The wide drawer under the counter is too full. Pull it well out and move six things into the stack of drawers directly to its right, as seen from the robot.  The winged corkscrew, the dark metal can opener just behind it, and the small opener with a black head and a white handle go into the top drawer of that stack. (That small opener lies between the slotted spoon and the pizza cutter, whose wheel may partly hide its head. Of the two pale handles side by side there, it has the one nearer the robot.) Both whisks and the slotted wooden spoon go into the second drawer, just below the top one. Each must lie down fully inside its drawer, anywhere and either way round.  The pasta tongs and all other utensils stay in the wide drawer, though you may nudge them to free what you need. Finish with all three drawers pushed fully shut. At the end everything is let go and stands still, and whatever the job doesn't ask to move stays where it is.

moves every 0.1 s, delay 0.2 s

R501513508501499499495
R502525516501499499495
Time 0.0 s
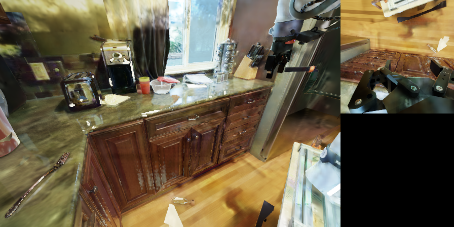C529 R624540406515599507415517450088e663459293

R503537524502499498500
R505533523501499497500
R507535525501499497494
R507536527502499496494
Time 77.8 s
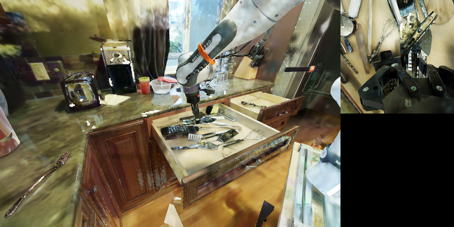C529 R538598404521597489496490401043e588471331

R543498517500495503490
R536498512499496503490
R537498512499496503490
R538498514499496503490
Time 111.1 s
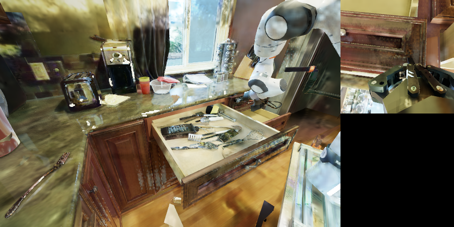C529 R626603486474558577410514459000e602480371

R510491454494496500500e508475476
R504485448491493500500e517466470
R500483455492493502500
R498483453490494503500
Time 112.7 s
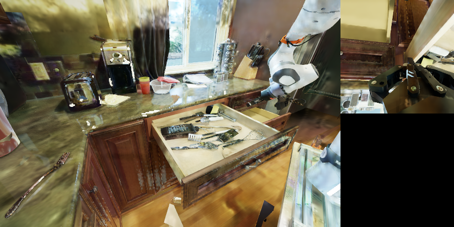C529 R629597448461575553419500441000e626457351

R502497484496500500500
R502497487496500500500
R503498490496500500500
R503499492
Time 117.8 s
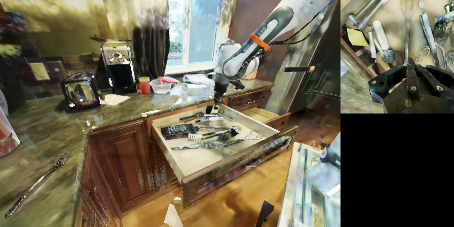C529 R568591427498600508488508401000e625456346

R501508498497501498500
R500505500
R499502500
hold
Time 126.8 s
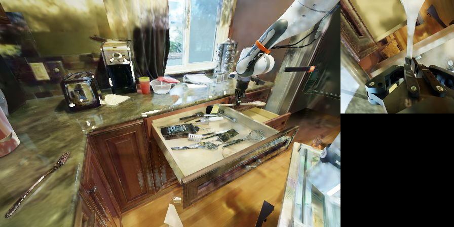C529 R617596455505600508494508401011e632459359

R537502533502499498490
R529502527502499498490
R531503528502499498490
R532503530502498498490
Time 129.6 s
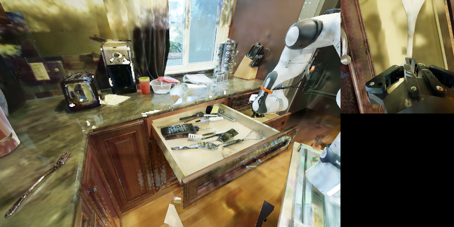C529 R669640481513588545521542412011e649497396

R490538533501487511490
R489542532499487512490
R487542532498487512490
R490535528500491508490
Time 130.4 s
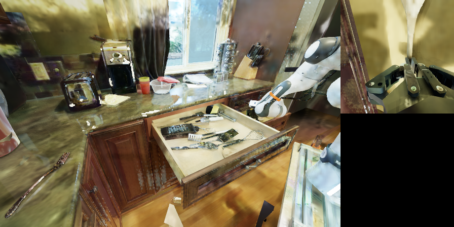C529 R665656492488589544528545415011e676516396

R491512508500497499490
R493510506
R494508504
R494508503
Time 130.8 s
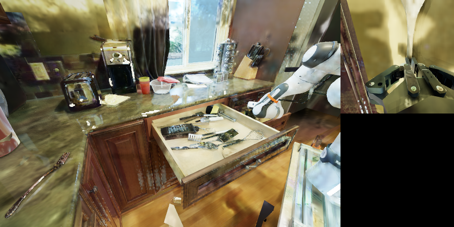C529 R663659494487589545527546416011e676520397

R494508502
R494508502500497499516
R495507502500498499516
R497505502500499499516
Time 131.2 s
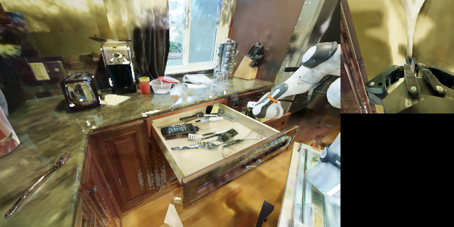C529 R662660495487589544529546416011e675521397

R499503501500500500506
hold
R502500499
R502499499
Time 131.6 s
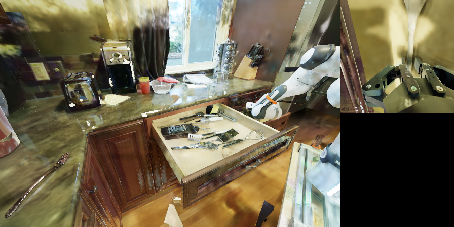C529 R661661495487589544531546417027e675523397

R502499498
R501499498
R501499498
R501499498
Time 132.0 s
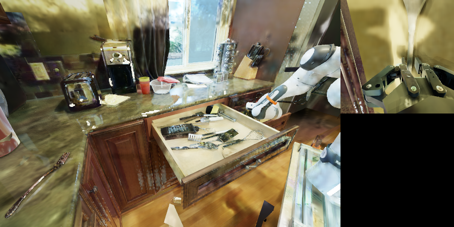C529 R661661495487589544530546417027e675523397

R509480488501505494500
R516462477503510489500
R519443467504514485500
R516427461504516484500
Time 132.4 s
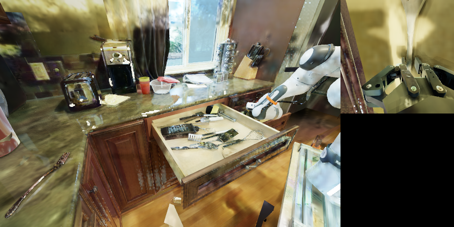C529 R664660494492589546529546416027e669519398

R508437467503512489500
R494436466499508494500
R486438464495505498500
R479436462491503500500
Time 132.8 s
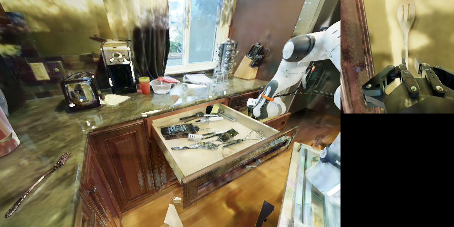C529 R666644489509587549527545415027e650503399

R473432461488501501500
R465428461486500502500
R460427460486498503500
R469446465489498503500
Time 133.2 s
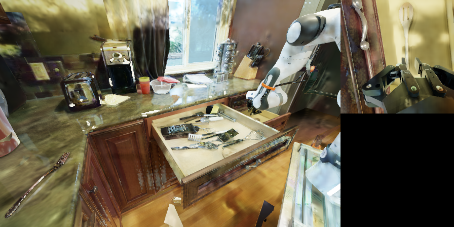C529 R661630484510590543526539412027e644489392

R469448465490497503500
R470449465489497503500
R465444465488496504500
R462437465487495504500
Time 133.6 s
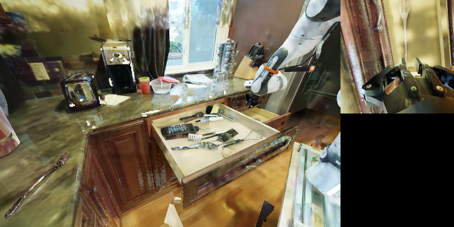C529 R650611478508594532526529408027e643471377

R471452471491496503500
R482470476494496502500
R492489481497497502500
R496501484497498502500
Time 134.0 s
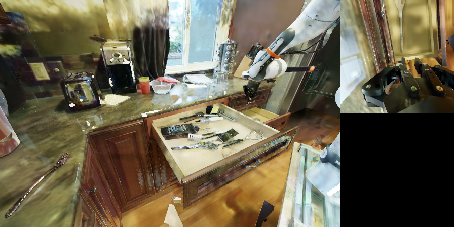C529 R641595473506597524527521406027e643463367

R497505487498498503500
R496503489498497503500
R496501492499497502500
R497498495
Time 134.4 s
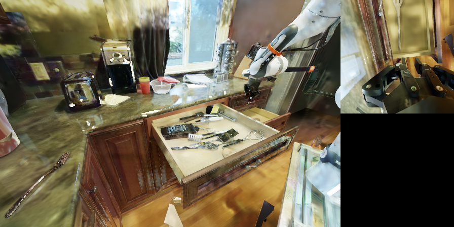C529 R641595471505598521528519406027e643462365

R498497498
R499497499
R500497500
hold
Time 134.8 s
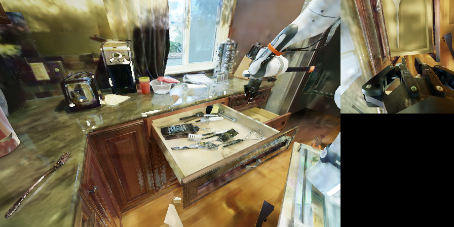C529 R640595469503598521529519406027e643462364

hold
hold
hold
hold
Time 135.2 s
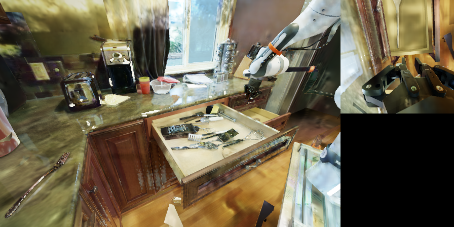C529 R640595469503598521530519406027e642461363

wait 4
R494501498e498500499
R479500489499500500500e493497494
R456498475498499501500e486492485
R432495457497499501500e479487473
R413491436495499501500e475482459
R406488415494499501500e476478446
R408486397493499501500e483477436
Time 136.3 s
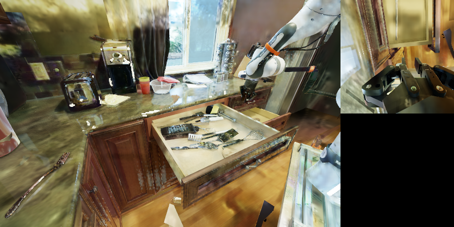C529 R623596461501598519532517407027e638459359

R416486384492499500500e494477430
R449488413495500500500e502483446
R459490410495500500500e512486447
R467493405494501500500e519488449
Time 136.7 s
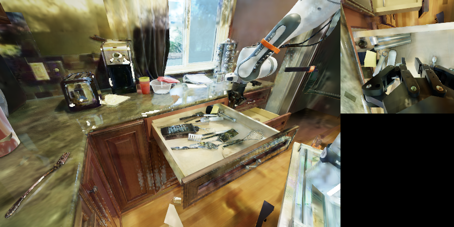C529 R594594432499599512537511408027e633454346

R466496393492500500500e526490450
R470497390492500500500e532493454
R480497400493500500500e536495460
R491497420495500500500e535497469
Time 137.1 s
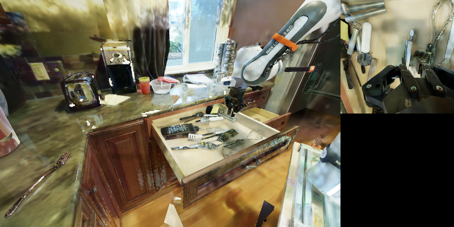C529 R582594404500600505539505408027e636451333

R498496446496501500500e529499479
R502496470498502500500e521500488
R503495487498503500500
R502496495499503500500
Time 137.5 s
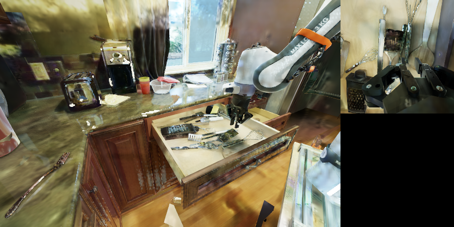C529 R579595385500600501541501409027e642450326

R501496498
R500497498
R499497498
R499497498
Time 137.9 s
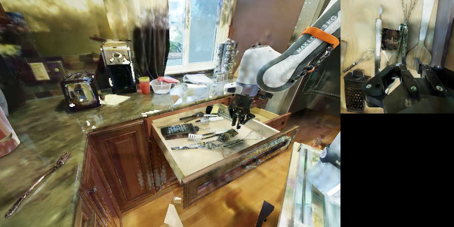C529 R579594383499600501540501408027e644450324

R499498499
R500498501
R500499502
R501500502
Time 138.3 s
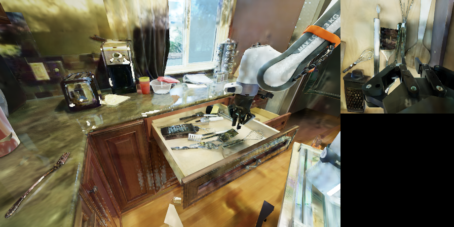C529 R579594382499600500538500408027e645450324

R500500502
R500500502
hold
hold
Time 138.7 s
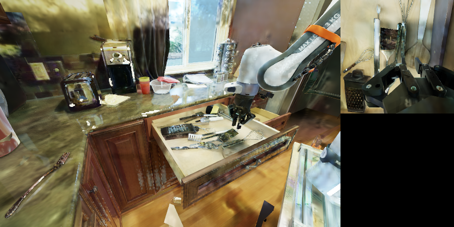C529 R579594382499600500538500408027e646450324

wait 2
R500515502
R500531503
R500538503
R500548503500500500494
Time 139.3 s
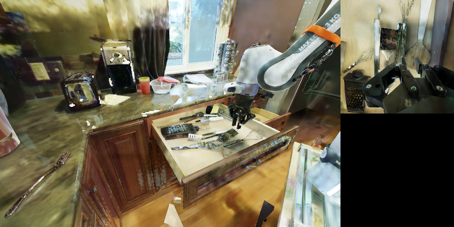C529 R579594382499600500539500408027e644450325

R500554503500500500494
R499550502
R499552502
R498553502
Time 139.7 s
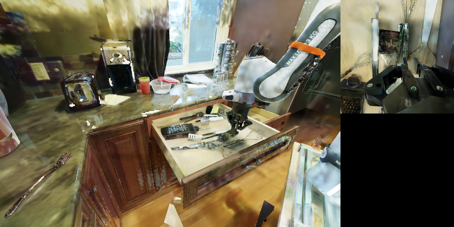C529 R580607383500600500538500408020e633452334

R497548503
R496540503
R496531503
R496521503
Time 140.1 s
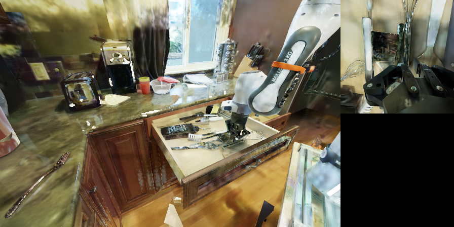C529 R580617383500600500537500407020e622455342

R497514504
R498509504
R499507504
R500505502
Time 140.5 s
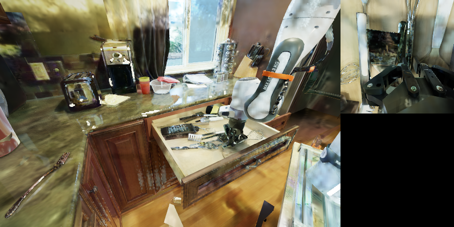C529 R579623383501600499538499407020e615459347

R500505501
R500505500
R501505499
R501505499501499501480
R501505500501499501480
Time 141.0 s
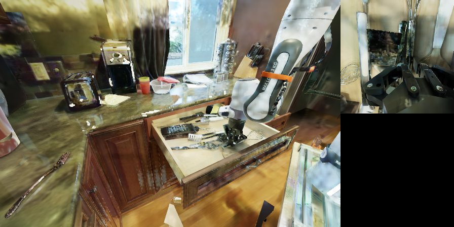C529 R579623383501600499538499407020e615459348

R501504500501499501483
R501504500501499501486
R501504500501499501486
R501504500501500501486
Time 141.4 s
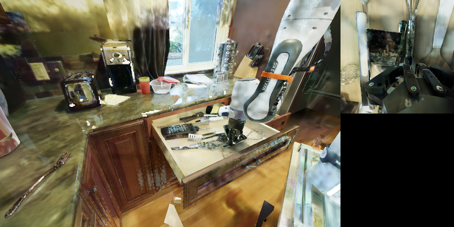C529 R579623383501600499538499407014e615459348

R502504499
R503504498
R503504498
R503504498
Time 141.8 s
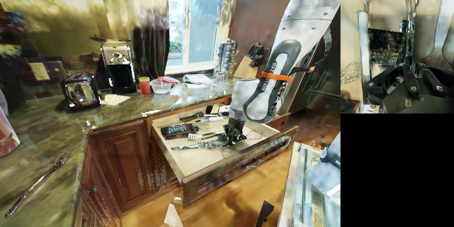C529 R579623383500600501538501407014e614459348

R500494494
R496484490
R496462490
R497441490
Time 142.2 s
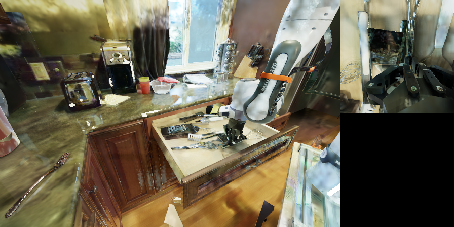C529 R579623383500600501539501408014e616458346

R499421493
R502409495
R505427495
R508450494
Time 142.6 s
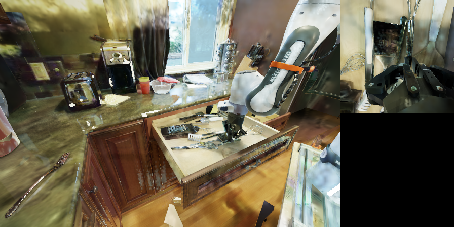C529 R576610382501600500540499408014e626454339

R511474494
R512488496
R511494498
R508494501
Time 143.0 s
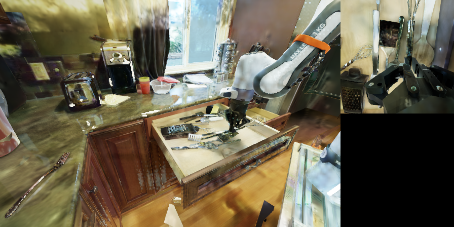C529 R576599380499600500539500408014e640451330

R505494502
R502495502
R500496501
R500498500
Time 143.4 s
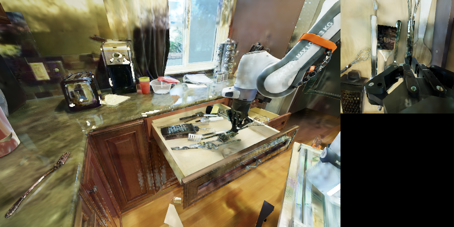C529 R578598380500600500538500408014e642451329

R500500500
hold
hold
hold
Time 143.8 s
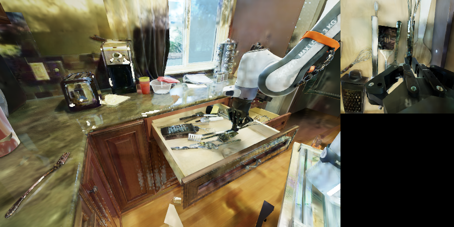C529 R578597380500600500538500407014e644450328

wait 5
R508501513
R517501525
R525501536
R520501531
R520500534501499500490
R519500536
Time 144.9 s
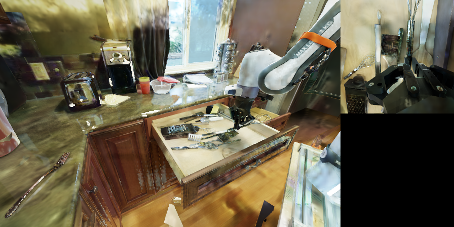C529 R584597387500600500536500407014e645451329

R522500541502498499490
R517500534
R518501536
R519501537502498499490
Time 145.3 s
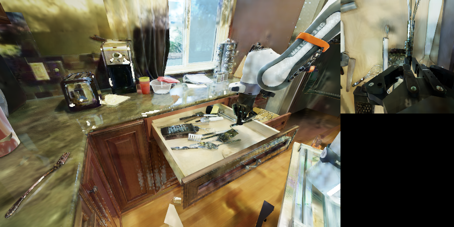C529 R592597396500600502536501407014e645451330

R523501543
R518501536
R519502537
R520502539502498499490
